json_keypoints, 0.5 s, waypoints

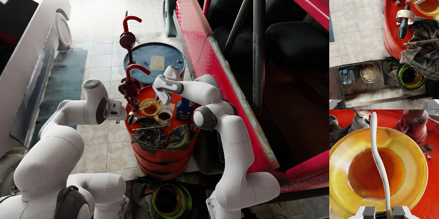R 656 71 66, -23 38 -90, 88 47 -3, 15. L 330 314 297, -1 0 -100, 1 -100 0, 78. Camera -144 34 1101, 57 -1 -82, 1 -100 2
{"right": {"points": [683.7, 25.7, 173.9, 640.5, 62.7, 66.8, 671.5, 79.4, 65.8]}, "left": {"points": [331.7, 313.9, 416.6, 330.5, 264.6, 296.8, 329.3, 362.6, 296.6]}}

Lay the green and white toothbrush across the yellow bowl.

{"right": {"points": [679.1, 26.2, 172.5, 642.6, 63.2, 63.9, 660.1, 72.9, 63.2]}}
